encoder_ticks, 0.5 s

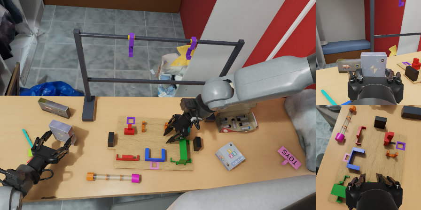R joints 50 67 -111 105 77 -20 -20, 385 18 41, -4 37 -93, 99 11 0, 34. L joints 105 -37 -53 -98 -47 -9 30, 424 399 84, 86 -44 -26, -45 -89 0, 70. Camera 15 232 873, 53 -20 -83, -16 -98 14
2617,2807,789,3248,2925,1818,1816,34,3245,1631,1447,932,1511,1944,2392,70

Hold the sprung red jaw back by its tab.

2626,2797,838,3221,2972,1795,1776,34,3244,1631,1447,932,1511,1943,2392,64
